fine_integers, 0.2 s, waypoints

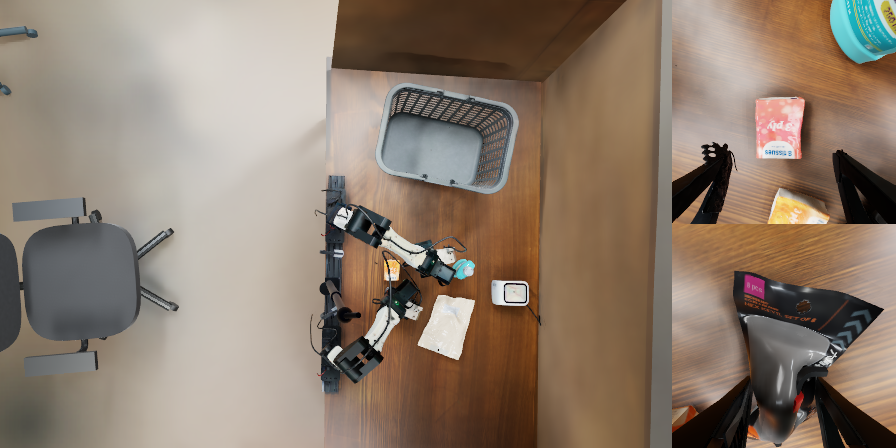R 230 -58 17, 22 -7 -97, -33 -95 0, 48. L 329 113 90, 24 8 -97, 28 -96 -1, 82. Camera -56 186 2009, 3 2 -100, 100 3 3
23047,-5773,1694,30451,-5104,3552,4764,32863,11269,9031,-30446,-4399,-3812,8207

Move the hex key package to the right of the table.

23324,-6153,1791,30272,-5046,3843,295,32844,11240,9013,-30445,-4398,-3807,8163
